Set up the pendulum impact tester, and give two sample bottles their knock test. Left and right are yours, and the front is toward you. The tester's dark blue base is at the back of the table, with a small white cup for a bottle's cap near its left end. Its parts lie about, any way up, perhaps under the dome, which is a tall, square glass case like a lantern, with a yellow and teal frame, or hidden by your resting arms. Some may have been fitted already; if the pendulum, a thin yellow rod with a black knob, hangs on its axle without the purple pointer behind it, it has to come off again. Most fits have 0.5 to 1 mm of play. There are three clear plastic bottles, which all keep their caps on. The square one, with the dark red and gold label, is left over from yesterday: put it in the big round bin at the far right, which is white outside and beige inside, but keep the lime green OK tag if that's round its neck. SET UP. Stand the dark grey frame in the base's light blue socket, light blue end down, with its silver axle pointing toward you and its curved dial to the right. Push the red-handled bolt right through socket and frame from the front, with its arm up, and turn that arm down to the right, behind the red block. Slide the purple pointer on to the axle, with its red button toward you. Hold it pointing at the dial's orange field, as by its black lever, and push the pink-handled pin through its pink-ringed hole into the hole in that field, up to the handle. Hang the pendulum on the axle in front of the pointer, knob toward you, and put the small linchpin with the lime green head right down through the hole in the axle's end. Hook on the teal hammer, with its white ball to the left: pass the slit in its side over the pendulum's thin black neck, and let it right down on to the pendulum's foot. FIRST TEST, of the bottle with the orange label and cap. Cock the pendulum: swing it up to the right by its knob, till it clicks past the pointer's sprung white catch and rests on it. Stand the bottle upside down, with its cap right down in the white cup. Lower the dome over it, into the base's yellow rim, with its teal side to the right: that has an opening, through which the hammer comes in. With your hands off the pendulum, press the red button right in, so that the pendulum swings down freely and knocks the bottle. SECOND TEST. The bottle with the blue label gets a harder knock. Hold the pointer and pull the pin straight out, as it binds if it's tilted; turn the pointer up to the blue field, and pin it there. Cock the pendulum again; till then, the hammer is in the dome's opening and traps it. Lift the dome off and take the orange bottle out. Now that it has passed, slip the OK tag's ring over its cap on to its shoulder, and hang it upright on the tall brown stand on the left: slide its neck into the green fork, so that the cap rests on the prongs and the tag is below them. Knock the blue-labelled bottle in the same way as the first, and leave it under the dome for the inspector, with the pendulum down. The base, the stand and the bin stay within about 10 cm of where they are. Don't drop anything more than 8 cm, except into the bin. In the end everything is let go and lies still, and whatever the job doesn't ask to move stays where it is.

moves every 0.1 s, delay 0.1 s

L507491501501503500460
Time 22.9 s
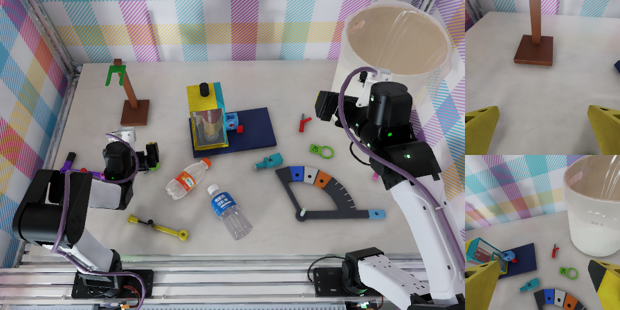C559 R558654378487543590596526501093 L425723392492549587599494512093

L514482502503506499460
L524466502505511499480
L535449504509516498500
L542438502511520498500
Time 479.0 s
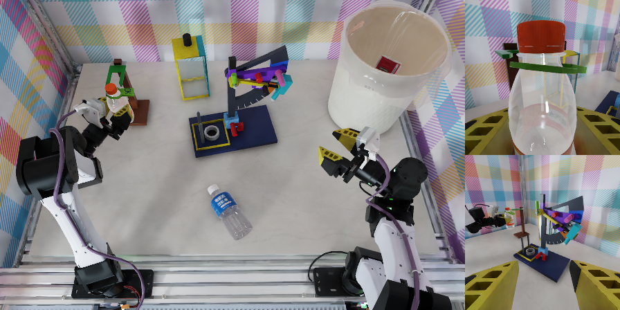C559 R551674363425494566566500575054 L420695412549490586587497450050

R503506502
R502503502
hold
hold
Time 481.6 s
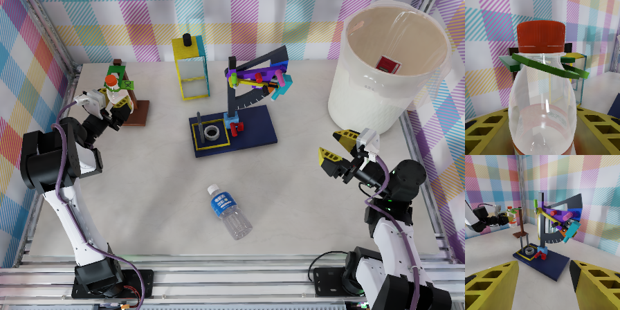C559 R552675363426494567567501574054 L419695420550488586586499449050

L501503501
hold
hold
hold
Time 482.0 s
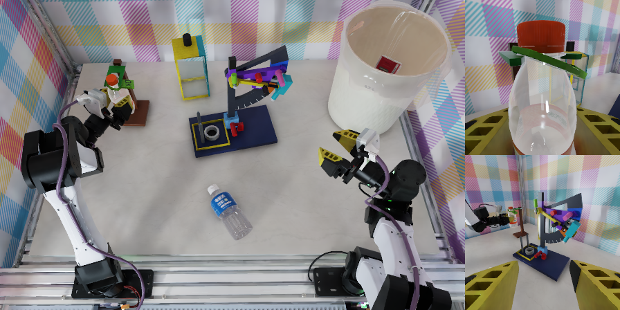C559 R552675363426494567567502574054 L419695421549489586587497450050

hold
L501500494499498500500
L501500489499496501500
L501500484498493501500
L500501479497492502500
L500500483498494502500
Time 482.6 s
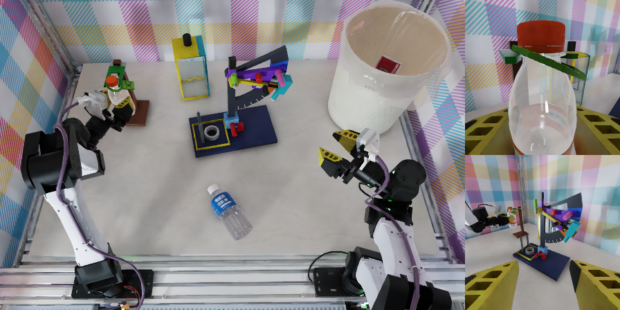C559 R552676363426494567567502574054 L419696418545490589589495454050

L500500486499493503500
L498496488500491503500
L500492488501493504500
L500485490504490504500
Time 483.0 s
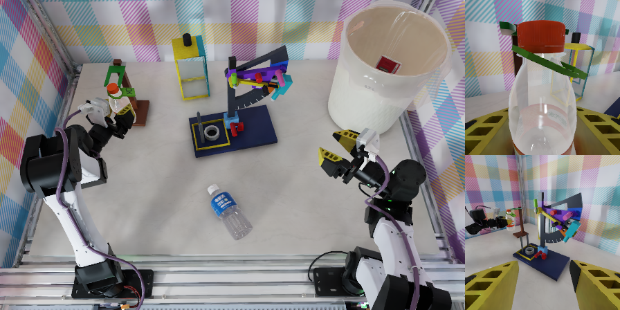C559 R552676363426494567567502574054 L419701415539496592591490461050

L498482491505487505500
L498485489505484505500
L497484489505483505500
L494482490506483505500
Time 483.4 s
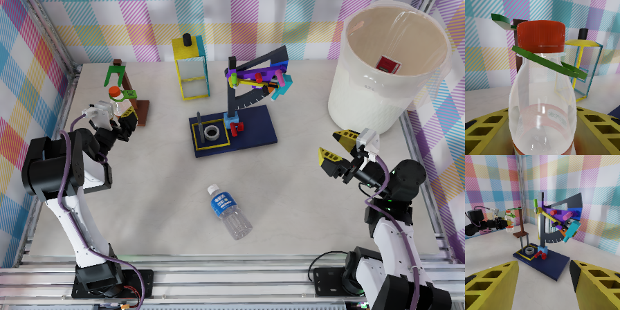C559 R552676363426494567567502574054 L420702413528499596596490472050

L493480490506483505500
L493479492507488505500
L494478493507492505500
L494478494507495505500
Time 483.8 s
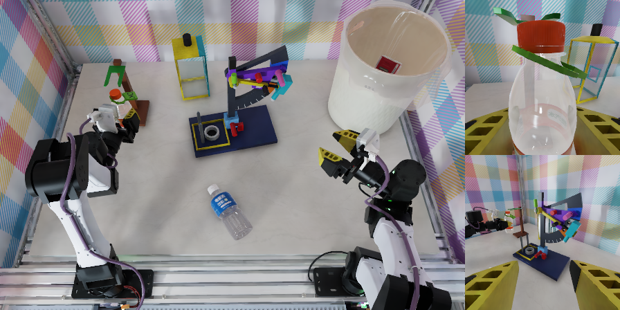C559 R552676363426494567567502574054 L419702413516500599598491484050

L497478494507497504500
L499478493507499504500
L501478493507500504500
L501480494507500504500
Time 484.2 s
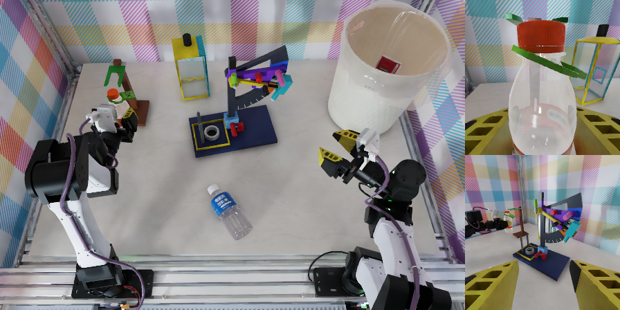C559 R552676363426494567567502574054 L418701412514499599599493486050

L501486497505500503500
L500492498504500502500
L500495499
L500496499
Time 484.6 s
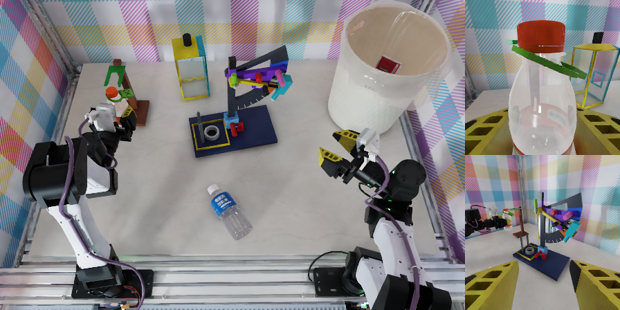C559 R552676363426494567567502574054 L418697411514495599599496486050

hold
hold
hold
hold
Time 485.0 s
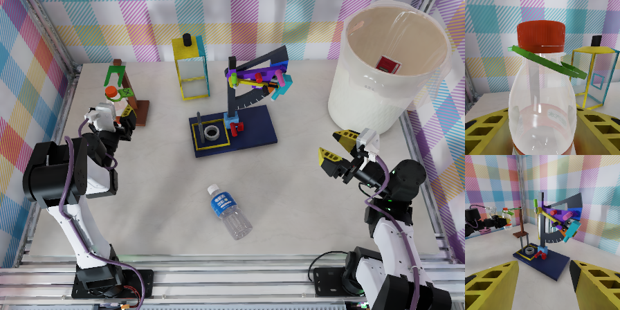C559 R552676363426494567567502574054 L418696411514494599599497486050

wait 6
L498503501499496499500
L496504502499492499500
L494505503499487499500
L492506503499484499500
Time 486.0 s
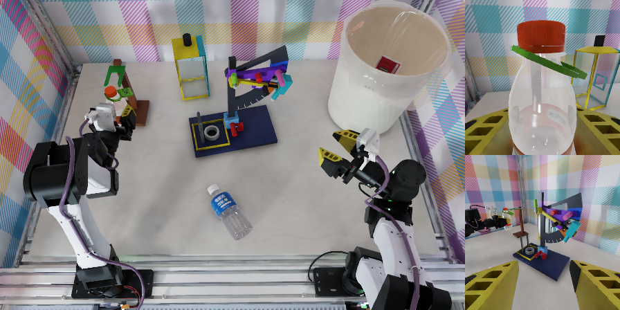C559 R552676363426494567567502574054 L418697411509494599600496491050

L490506504499483500500
L487507505499484500500
L487507507499486500500
L488507510499488500500
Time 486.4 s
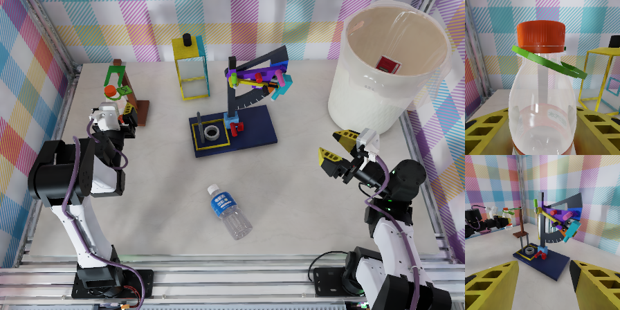C559 R552676363426494567567502574054 L416697412495494600600496505050

L492507510499491500500
L495507510499495501500
L497508508499497501500
L498508508
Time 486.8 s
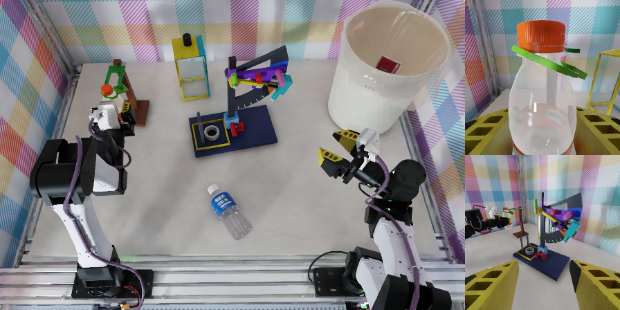C559 R552676363426494567567502574054 L414696413489493599599495511050

L499507508
L499506507
L500505505
L501503503
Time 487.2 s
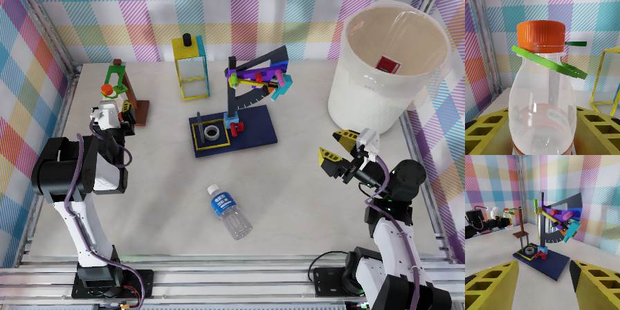C559 R552676363426494567567502574054 L413698414488494599599496512050

hold
hold
hold
hold
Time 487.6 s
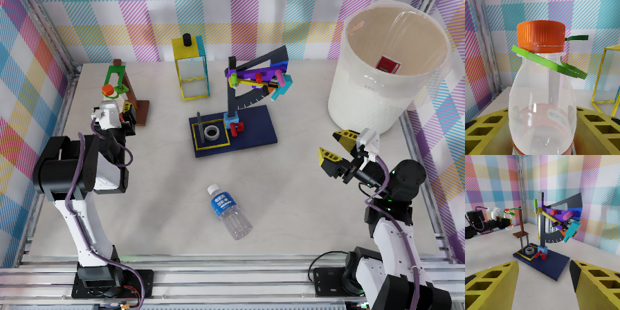C559 R552676363426494567567502574054 L414699414488494599599496512050

L502497500
L503495501
L503492501
L502491501
L500492501
L500492503
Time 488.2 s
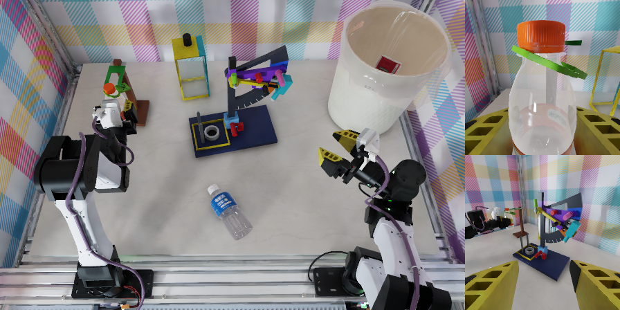C559 R552676363426494567567502574054 L415697415488493599599496511050

L501493504
L502495505
L501497503
L500500501497499500500
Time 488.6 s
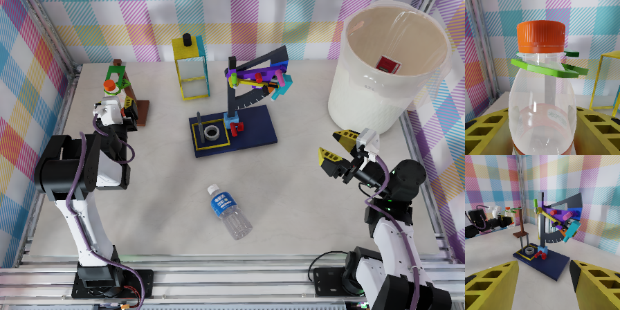C559 R552676363426494567567502574054 L415695417488491599599496511050

L499501500496499500500
L499501500496499500500
L499501500496500499500
hold
